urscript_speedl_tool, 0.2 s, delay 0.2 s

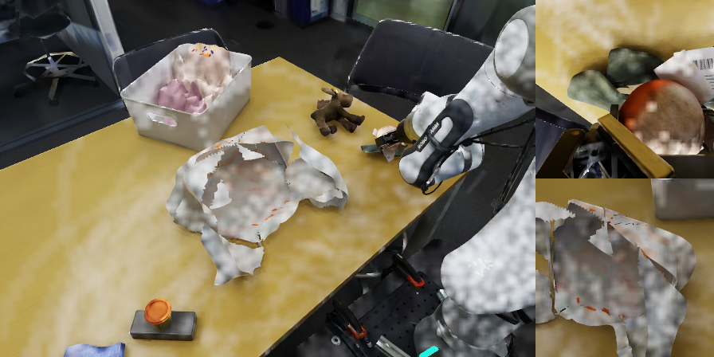R 377 687 839, -9 77 64, -95 12 -29, 72. Camera 746, 0 71 70, 100 0 0

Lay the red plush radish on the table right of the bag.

speedl(in_tool([-0.005, 0.001, -0.084, 0.00, 0.01, 0.01]), a=5)
rq_move(0)
